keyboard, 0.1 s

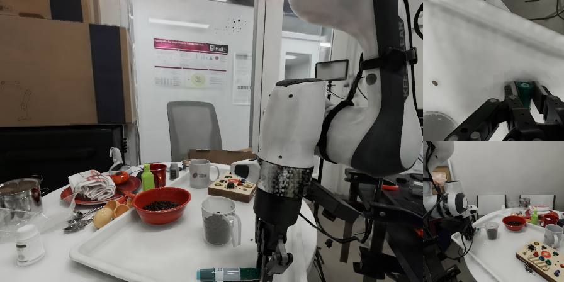R 97 302 327, -10 99 0, 3 1 -100, 19. Camera 322, 0 18 98, 100 -1 0

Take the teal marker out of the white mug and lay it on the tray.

> x16
